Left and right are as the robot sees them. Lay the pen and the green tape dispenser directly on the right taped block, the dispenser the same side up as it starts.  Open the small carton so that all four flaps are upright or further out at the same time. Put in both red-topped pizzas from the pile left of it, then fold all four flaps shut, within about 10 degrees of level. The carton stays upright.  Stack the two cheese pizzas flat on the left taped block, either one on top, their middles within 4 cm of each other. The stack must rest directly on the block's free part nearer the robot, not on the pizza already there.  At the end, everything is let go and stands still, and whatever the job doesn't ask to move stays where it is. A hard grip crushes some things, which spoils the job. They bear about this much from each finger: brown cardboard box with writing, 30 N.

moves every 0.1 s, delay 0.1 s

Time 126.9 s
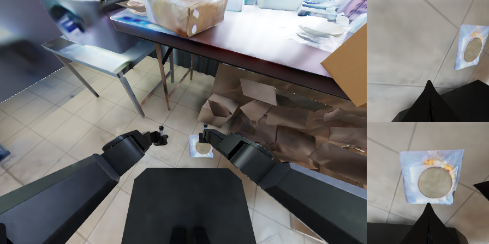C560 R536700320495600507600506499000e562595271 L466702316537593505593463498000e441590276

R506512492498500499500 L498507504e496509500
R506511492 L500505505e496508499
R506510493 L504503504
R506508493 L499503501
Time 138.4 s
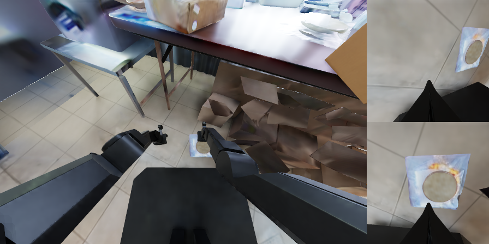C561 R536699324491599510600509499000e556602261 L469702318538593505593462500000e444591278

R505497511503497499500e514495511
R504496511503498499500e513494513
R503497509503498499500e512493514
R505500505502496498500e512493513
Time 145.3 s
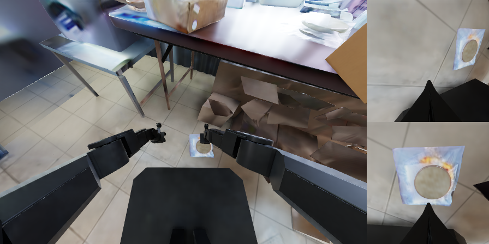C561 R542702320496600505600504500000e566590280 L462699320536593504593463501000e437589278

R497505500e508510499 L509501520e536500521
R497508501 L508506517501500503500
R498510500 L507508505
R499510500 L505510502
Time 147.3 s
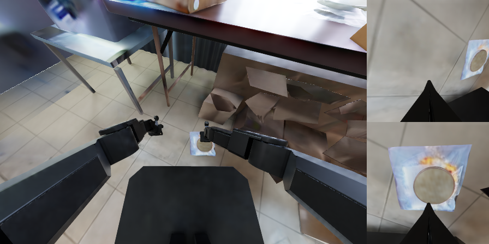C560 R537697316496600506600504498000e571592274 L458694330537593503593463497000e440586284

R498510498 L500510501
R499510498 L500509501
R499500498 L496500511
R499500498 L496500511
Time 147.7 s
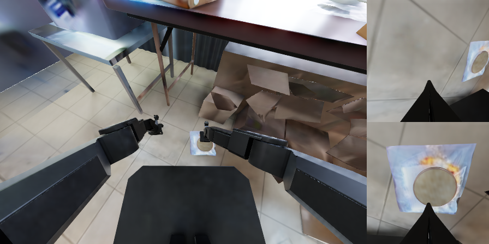C561 R539697321496600506600504500000e574592279 L459694333537593504593463499000e442586288

R497504500 L496502512
R497509500 L497507505
R497510500 L497511501
R498509500 L498510501
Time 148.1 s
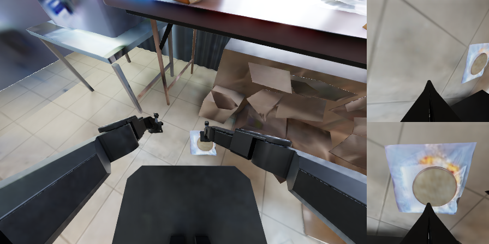C560 R538689322496600506600504500000e575585280 L459686337537593504593463499000e441578291

R498501500500500500500 L496502509
R499502500 L496502509
R498505502 L496504509
R500508502 L497508504
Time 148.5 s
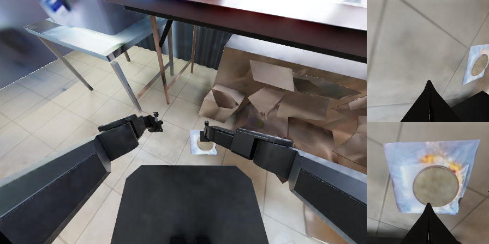C560 R539689324496600505600504499000e578588282 L461686343538592504593462498000e443580295

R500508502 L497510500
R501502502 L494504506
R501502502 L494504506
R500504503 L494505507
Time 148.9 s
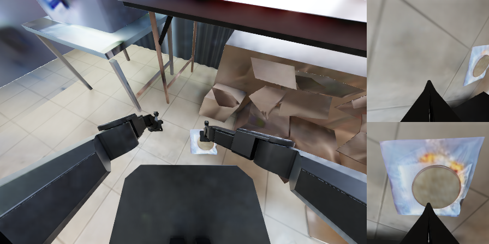C560 R536687320496600505600504498000e576586278 L458684340538592503592462497000e440578292

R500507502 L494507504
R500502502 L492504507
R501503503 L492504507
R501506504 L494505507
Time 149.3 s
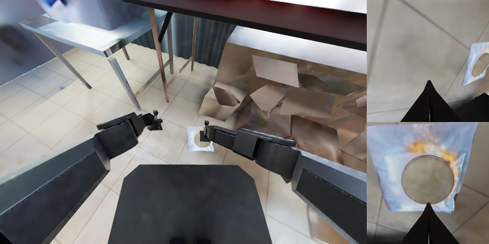C560 R537687316496600505600504500000e579587276 L457684336538593504593462500000e441579287

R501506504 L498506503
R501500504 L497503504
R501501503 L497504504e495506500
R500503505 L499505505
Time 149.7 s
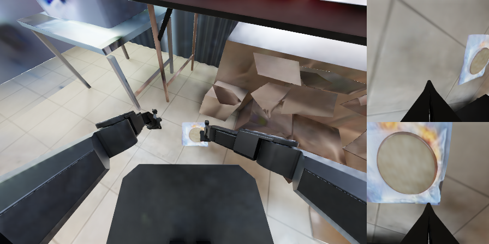C560 R537686323496600504600504499000e580587282 L457683345537593504593463500000e440578295

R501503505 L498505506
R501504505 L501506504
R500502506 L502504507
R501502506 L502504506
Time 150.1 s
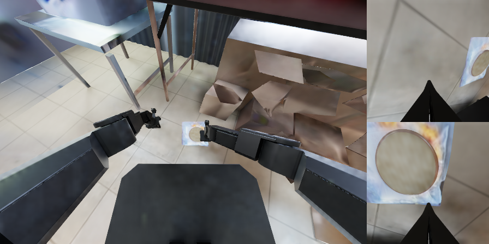C560 R537689319496600504600504499000e582591279 L456685343537593504593462501000e440581293

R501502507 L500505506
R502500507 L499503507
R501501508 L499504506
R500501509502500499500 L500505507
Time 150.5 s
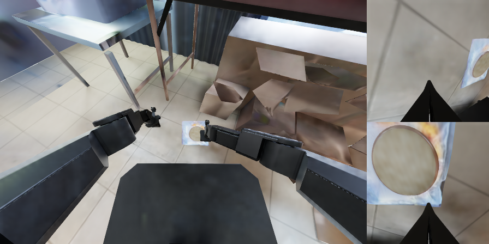C560 R540683317496600504600504499000e585585277 L457679343537593504593463500000e442575291

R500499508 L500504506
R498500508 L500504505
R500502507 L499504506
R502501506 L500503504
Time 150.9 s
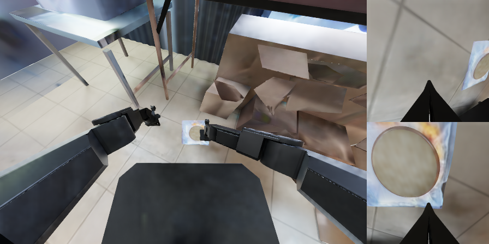C560 R537683319496600504600504499000e583586279 L455679346537593504593463500000e439576294

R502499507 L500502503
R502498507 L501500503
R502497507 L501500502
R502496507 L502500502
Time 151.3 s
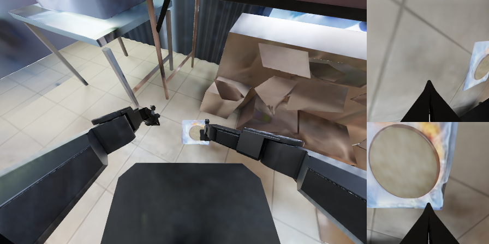C560 R537682319496600505600504499000e583586279 L454678346537593504593463500000e439575294

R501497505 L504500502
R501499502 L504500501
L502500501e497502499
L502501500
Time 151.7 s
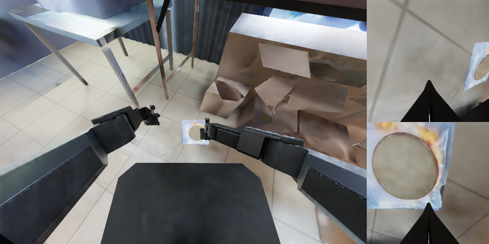C560 R538681320497600506600503499000e583585280 L454678347537593505593463500000e439575294

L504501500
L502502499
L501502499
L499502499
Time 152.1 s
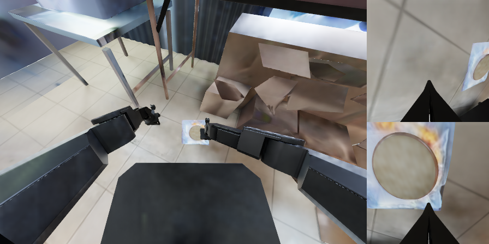C560 R538681320497600506600503499000e584585279 L455678347538592505593462500000e439575294

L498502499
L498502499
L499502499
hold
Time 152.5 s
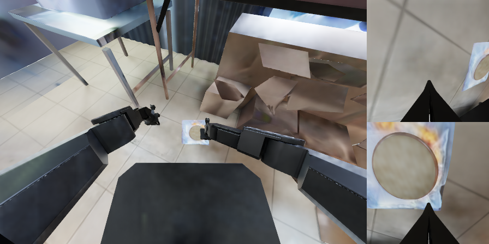C560 R538681320497600506600503499000e584585279 L454678347537593505593463500000e438575294

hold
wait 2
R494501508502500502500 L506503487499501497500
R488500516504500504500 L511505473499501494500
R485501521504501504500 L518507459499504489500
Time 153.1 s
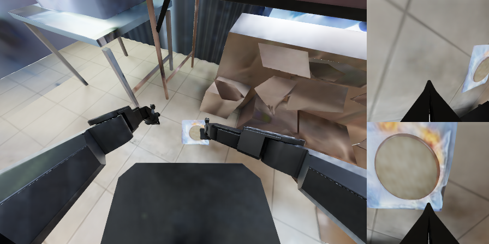C560 R537681322494600508600505501000e583585280 L456676347538592506592462500000e433576291

R482501523504502505500 L518514448497503488500
R481503520503502504500 L519511457497502490500
R485506514502503503500 L516505469498502492500
R489508511501503502500 L511503476499501493500
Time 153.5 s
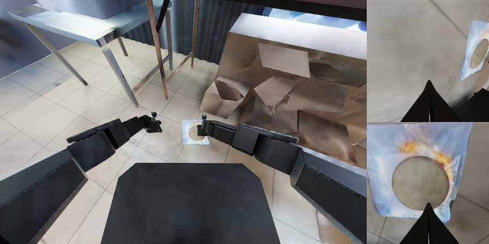C560 R531681329490599513599510502000e579585282 L461680333548588502588452498000e421581281

R493506506500503502500 L503505481498499496500
R493504506500503501500 L501507480497499497500
R492504506 L501506481498500497500
R489504506500502502500 L502506481498500497500
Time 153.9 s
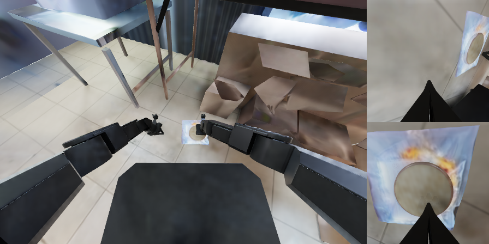C560 R529683332490598515599510501000e575586283 L464680328553585501585447498000e419583278

R490504505500502503500 L500507481498499497500
R493504504 L500506483498499497500
R496504505 L500505483498500497500
R492503505 L500505484498499497500
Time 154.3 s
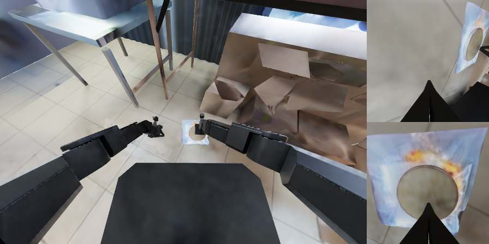C560 R528684333488598515599512501000e572586283 L465681325555584501584445498000e418584276

R490503505501502502500 L500505484498499498500
R492502503 L499506486
R496502500 L498505489
R497502500 L497505490
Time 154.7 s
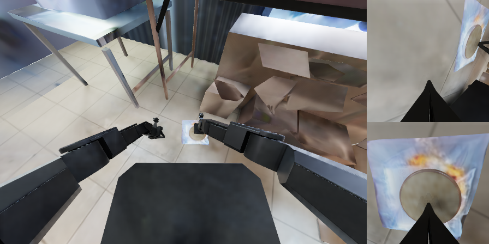C560 R526684334487598517599513502000e570586284 L466681323557582500582443498000e417585274

R496502500 L497505490
R497502500 L497505490
R496502499 L497504492
R496502499 L499502496
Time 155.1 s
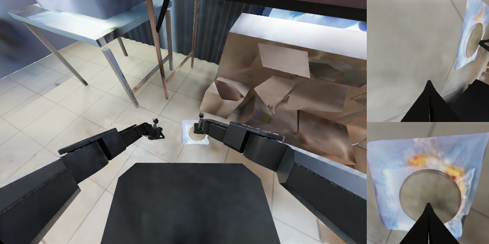C560 R526684334487598516599513500000e570586284 L465682321557582500582443499000e416585274

R497502499
R500502499
R501502499
R501502499
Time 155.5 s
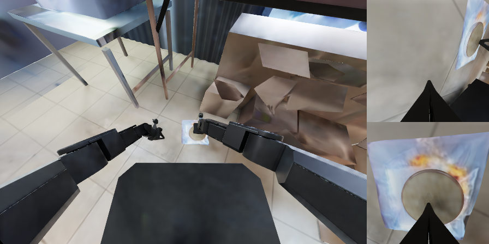C560 R525684334487598516599514500000e569586284 L465682321557582499582443499000e416585273

R501502499 L499502499
R501502499
hold
hold
L499502499
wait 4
R500502500
R501504500
R500505500
R498505500
R495504499
R495504499
